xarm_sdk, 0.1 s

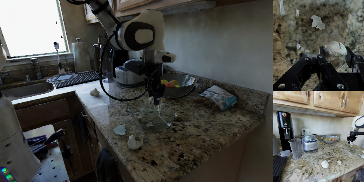R 515 -26 98, 0 -1 -100, 19 98 -1, 40. Camera 123 -492 386, 51 78 -37, 82 -56 -5
arm.set_servo_cartesian([514.9, -25.8, 98.0, -179.7, 0.1, 169.0])
arm.set_gripper_position(387)

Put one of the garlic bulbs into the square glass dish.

arm.set_servo_cartesian([517.3, -27.7, 96.1, -180.0, -0.4, 170.0])
arm.set_gripper_position(5)
